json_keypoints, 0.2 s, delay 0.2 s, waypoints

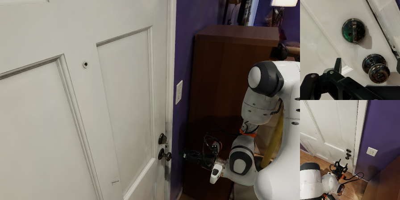R 475 -49 -106, 93 36 0, 30 -79 -54, 87. Camera 21 501 623, 68 -53 -51, -63 -77 -3
{"arm": {"points": [362.6, -92.3, -106.3, 458.2, -7.0, -76.9, 491.0, -91.5, -134.7]}}

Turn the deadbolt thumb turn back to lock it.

{"done": true}
